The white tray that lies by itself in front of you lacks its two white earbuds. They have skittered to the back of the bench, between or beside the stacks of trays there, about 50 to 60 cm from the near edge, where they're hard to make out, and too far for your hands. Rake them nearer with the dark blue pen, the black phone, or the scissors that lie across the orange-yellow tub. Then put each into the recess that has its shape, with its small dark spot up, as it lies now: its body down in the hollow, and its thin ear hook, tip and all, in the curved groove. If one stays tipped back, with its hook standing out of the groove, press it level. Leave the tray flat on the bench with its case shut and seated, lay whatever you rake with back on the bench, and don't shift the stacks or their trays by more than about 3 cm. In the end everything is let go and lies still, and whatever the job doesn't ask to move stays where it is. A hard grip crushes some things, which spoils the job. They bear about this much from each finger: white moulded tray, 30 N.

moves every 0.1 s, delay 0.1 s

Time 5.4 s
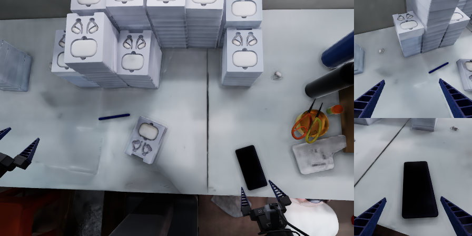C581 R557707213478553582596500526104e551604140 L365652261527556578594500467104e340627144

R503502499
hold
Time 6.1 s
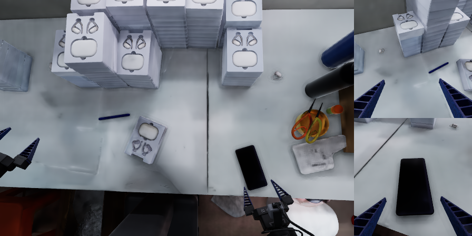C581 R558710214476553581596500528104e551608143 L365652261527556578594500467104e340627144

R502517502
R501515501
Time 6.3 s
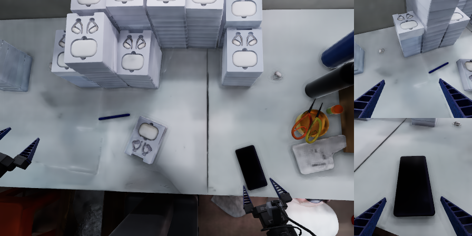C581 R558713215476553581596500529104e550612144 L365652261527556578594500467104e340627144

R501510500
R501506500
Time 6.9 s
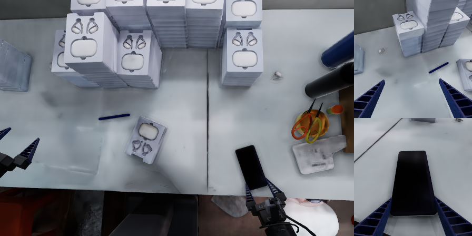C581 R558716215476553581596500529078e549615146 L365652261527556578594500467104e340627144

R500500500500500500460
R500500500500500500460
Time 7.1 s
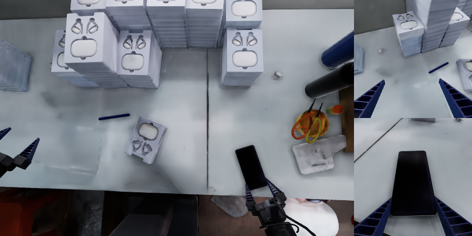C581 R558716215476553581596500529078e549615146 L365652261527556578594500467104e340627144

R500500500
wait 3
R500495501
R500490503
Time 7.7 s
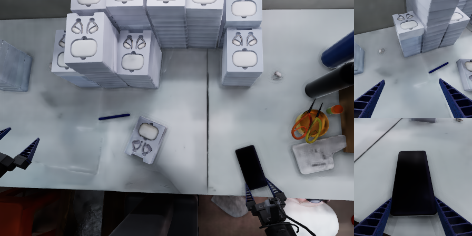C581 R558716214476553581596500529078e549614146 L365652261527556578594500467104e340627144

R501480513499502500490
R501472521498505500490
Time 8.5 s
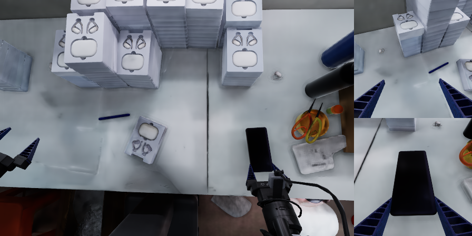C581 R560698237500568574600500500078e554599141 L365652261527556578594500467104e340627144

R497478548495515501490
R498483551496516500490
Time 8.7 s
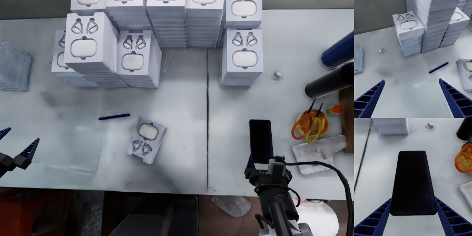C581 R560694245508572569599500489078e553605143 L365652261527556578594500467104e340627144

R498493552496518501490
R497499554496518502490
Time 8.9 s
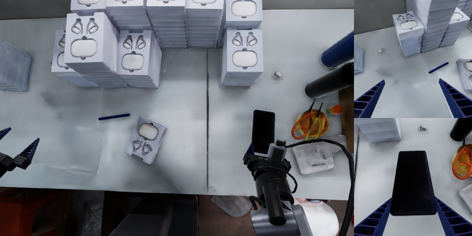C581 R560693255517574565597500475078e551613151 L365652261527556578594500467104e340627144

R498504550496517502490
R499505547496517501490
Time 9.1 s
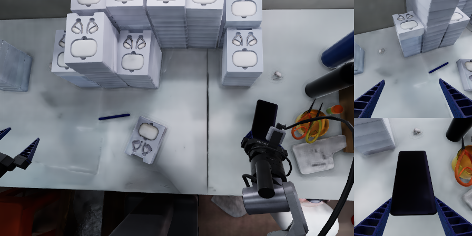C581 R560694264524577559593500463078e548621162 L365652261527556578594500467104e340627144

R499503534497512501490
R499501524499507501490
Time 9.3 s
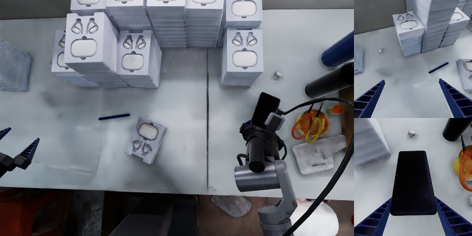C581 R559695272528578555589500454078e546626171 L365652261527556578594500467104e340627144

R502501510499504500490
R500500504
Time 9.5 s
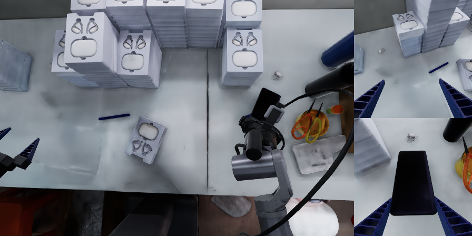C581 R560696274530579554587500451078e544627174 L365652261527556578594500467104e340627144

hold
hold
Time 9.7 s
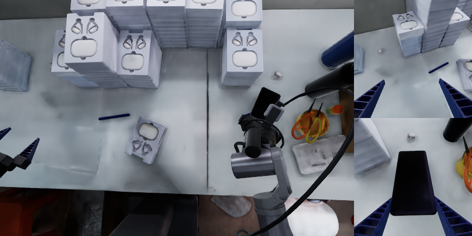C581 R560696274530579553587500451078e544627175 L365652261527556578594500467104e340627144

hold
R504500507
R507501513
R513502527
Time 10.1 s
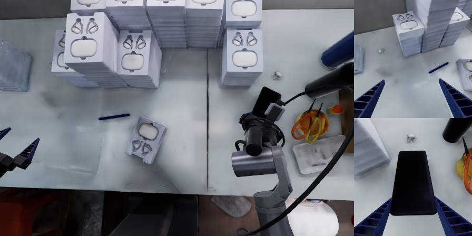C581 R562696277531579553587499451078e544627178 L365652261527556578594500467104e340627144

R518503537501500500490
R522502544
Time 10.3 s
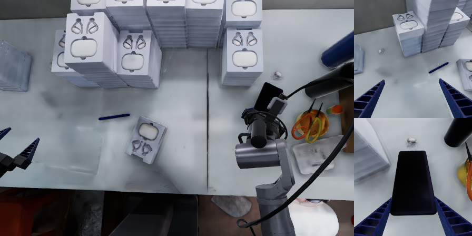C581 R565696284530579554587499451078e543626185 L365652261527556578594500467104e340627144

R523504545501500499490
R521508539
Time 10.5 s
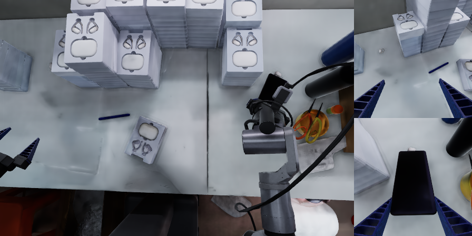C581 R570697293531578554588499452078e540625194 L365652261527556578594500467104e340627144

R518511532499501501490
R510513516497501502490
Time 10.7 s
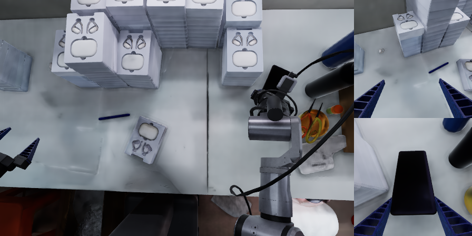C581 R574700300530579554588499452078e537622203 L365652261527556578594500467104e340627144

R504510506496501503490
R497505492494501504490
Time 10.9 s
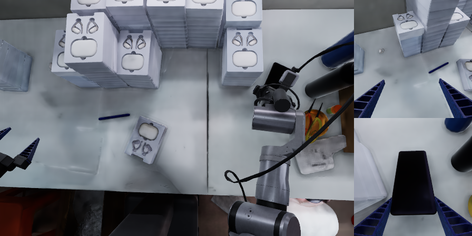C581 R575702301529581552588499452078e534620208 L365652261527556578594500467104e340627144

R493496487493501504490
R490492478492500504490
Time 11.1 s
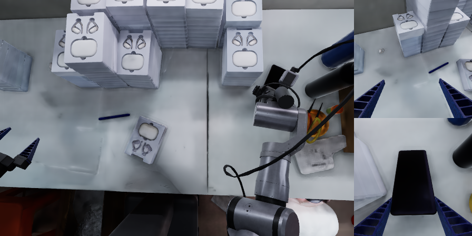C581 R573701298527584547587499451078e535619209 L365652261527556578594500467104e340627144

R487490474492500505490
R484489469491499505490
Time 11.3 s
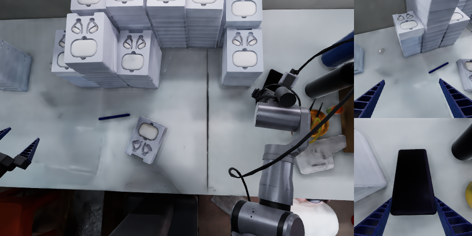C581 R571700293524588542587499451078e538619205 L365652261527556578594500467104e340627144

R481488467491499505490
R480489464492500504490
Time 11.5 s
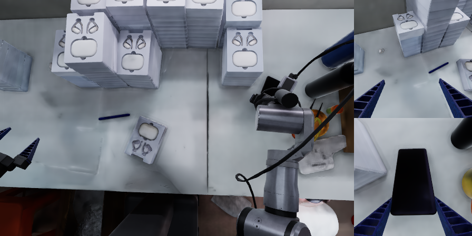C581 R567698286521591536587499451078e541620201 L365652261527556578594500467104e340627144

R479490462493500504490
R478492461495499503490
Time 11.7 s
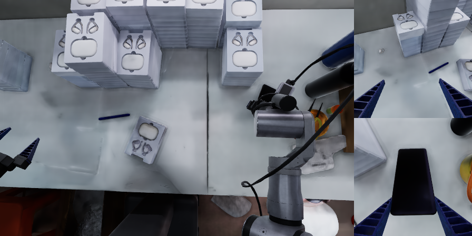C581 R562696278518594530587499451078e543620196 L365652261527556578594500467104e340627144

R478493460496499502490
R477495459496499503490
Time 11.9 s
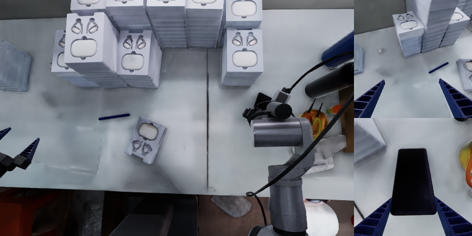C581 R558695269517595527587499451078e545621190 L365652261527556578594500467104e340627144

R477495459496499503490
R478494459496500502490
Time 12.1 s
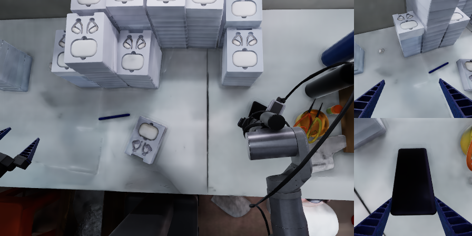C581 R553694261514596524587499451078e547622183 L365652261527556578594500467104e340627144

R478494458496500502490
R479495461497499502490
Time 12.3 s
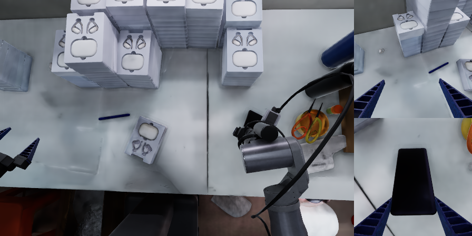C581 R548693253513597521587499451078e548622178 L365652261527556578594500467104e340627144

R480496463497499502490
R484495470
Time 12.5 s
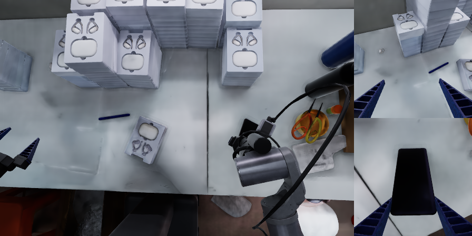C581 R544692245511597519587499451078e549622172 L365652261527556578594500467104e340627144

R487495475
R489490484501498500490
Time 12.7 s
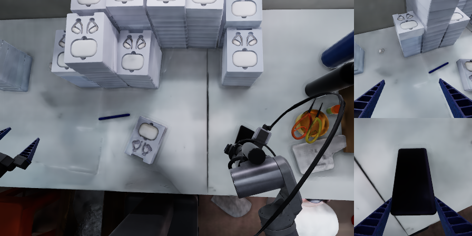C581 R541691240511598519587500451078e549622168 L365652261527556578594500467104e340627144

R489485491502496499490e509486490
R480481500505489499490e511484495
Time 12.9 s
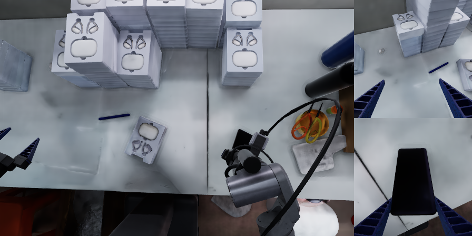C581 R539688238511597520588500453078e550620166 L365652261527556578594500467104e340627144

R468481503506481500490
R454484505506473501490 L504500499499503499500
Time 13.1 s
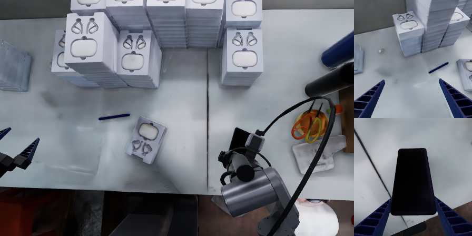C581 R533685239509596526593501465078e552617166 L365652261527556578594500467104e339627145

R448486507506469501490 L509500497499506498500
R445487508506468502490 L516500494497512497500
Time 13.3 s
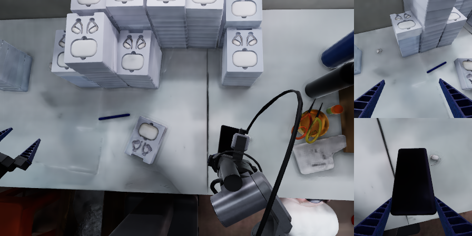C581 R522682241502595531599502486078e552617167 L368652260531556576593499463104e338626145

R445487509507468502490 L523500491496517496500
R444487508507467501490 L526500491495520496500
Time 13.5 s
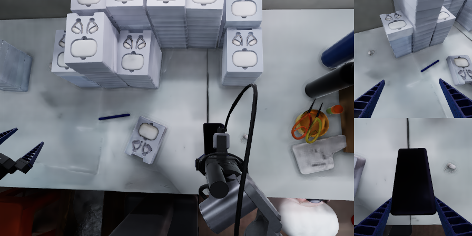C581 R511679243493593535599504510078e552617170 L373652258543557570587494451104e334623147

R445487507506467501490 L528500491495522495500
R445487508506468502490 L529500490495522494500
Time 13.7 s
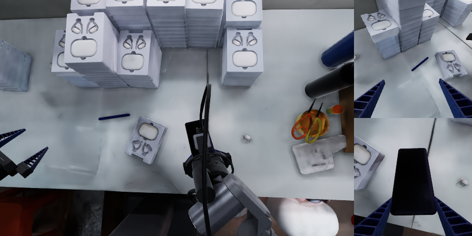C581 R500677244484592536594503533078e552617174 L379652255556558560578489438104e331621151

R445487508507469502490 L529500490495521494500
R447484504505469506490 L530500490495522494500
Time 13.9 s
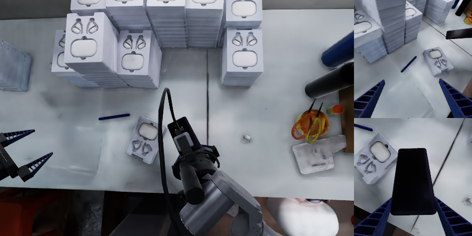C581 R490674247476590536584502554078e551618180 L386652253567557548566483427104e328620157

R450481501503470511490 L530499491495523494500
R460478499500474516490 L530499491494522495500
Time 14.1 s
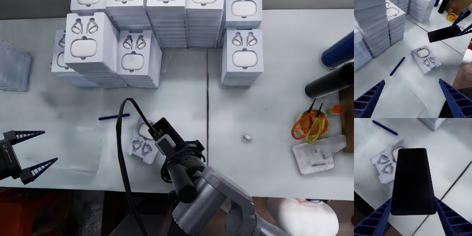C581 R478671246461587530569506572078e550617183 L392652250576555533552478418104e327620165

R465475495497476520490 L530499491495522495500
R468473496495477522490 L530499490495522494500
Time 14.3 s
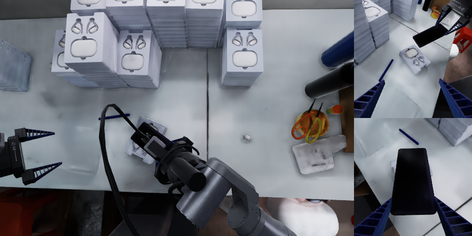C581 R470666244444580519552517584078e550617186 L398651248582554518537473411104e327621173

R468473495494477524490 L530500490494522494500
R470474495494479523490 L529499491495521494500
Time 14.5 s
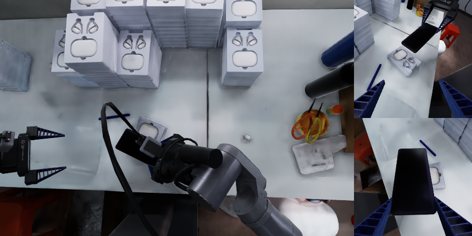C581 R463660242428570504532528591078e548618189 L404651245586551502521468408104e328622182

R472476495494481521490 L528499491496520494500
R478482496496485515490 L520499494497515496500
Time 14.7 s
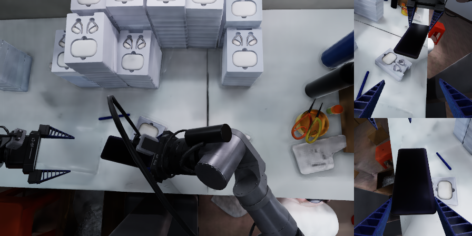C581 R457655241419558490514535593078e545620193 L410651243588547488506464407104e331623190

R486488497497490510490 L513499497498509498500
R493494498498496505490 L506499499499504499500
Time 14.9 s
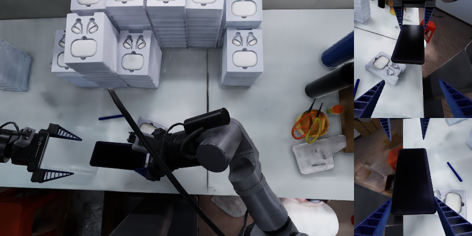C581 R454653241416552483504537593078e542622196 L413651242587545481499463407104e334624194

R497498499 L503499499
hold
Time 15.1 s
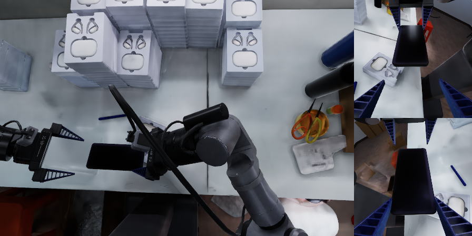C581 R454652241416551482503538593078e541622197 L413651242587545480498463407104e334624195

hold
L504500500
L508500501500501500500
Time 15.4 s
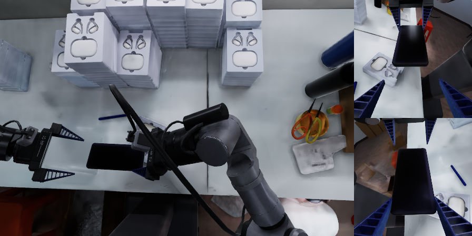C581 R454652241416551482503538593078e541622197 L413651242587545480498462407104e334624196

L515501502500502501500
L520501503499502501500
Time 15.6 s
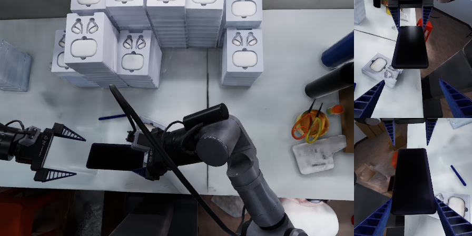C581 R454652241415550482503538593078e541622197 L416651242587545479497462407104e336625197

L521500502
L520500502500502500500
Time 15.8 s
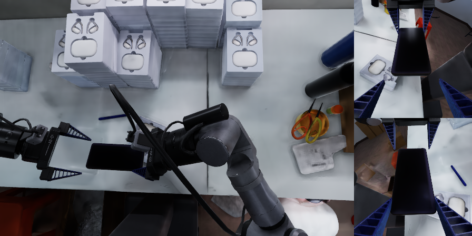C581 R453652240415550482503538593078e541622197 L420651242586546478497461408104e338625199

L518500500
L515500500
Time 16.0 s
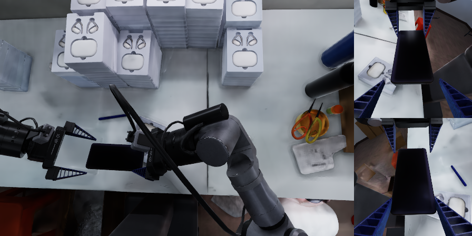C581 R453652240415550482503538593078e541622197 L424651242586545476495461408104e339626201

L510500500
L507500500
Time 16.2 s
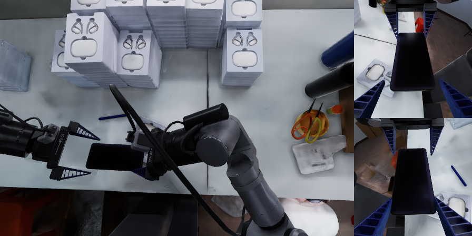C581 R453652240415550482503538593078e541622197 L426652242586545476495461408104e340627202

L504500500500500500460
L502500500500500500460
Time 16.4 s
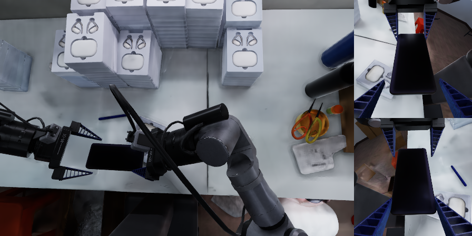C581 R453652240415550482503538593078e541622197 L427652242586545476495461408091e341627202

L501499500501499500460
L501499501501499500460
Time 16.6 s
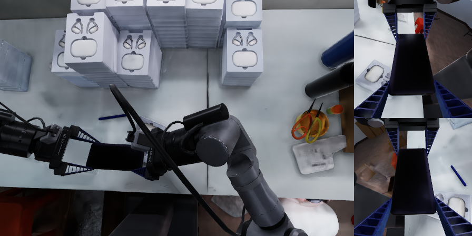C581 R453652241415550482503538593078e541622197 L427652242586546476495461408078e341627202

L501499501500500500460
L500499501500500500460
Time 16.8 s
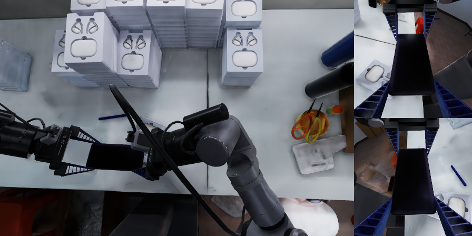C581 R453652241415550482503538593078e541622197 L427652242586546476495462408078e341627202

hold
hold
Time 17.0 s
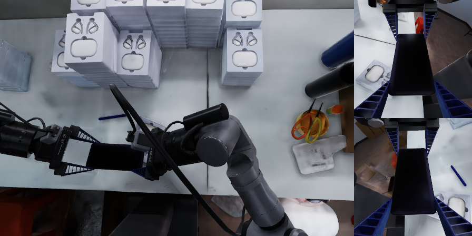C581 R453652241415550482503538593078e541622197 L427652242586546476495462408078e341627202

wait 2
R500500500500499500526
R501500500500499500526
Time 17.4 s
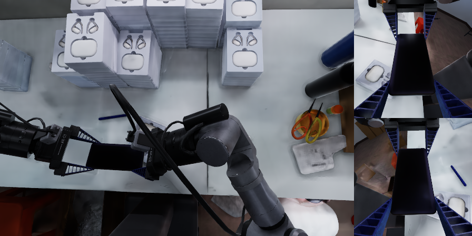C581 R453652241415550482503538593080e541622197 L427651242586546477495462408078e341627202

R501501500500500500523
R502502501501501499506
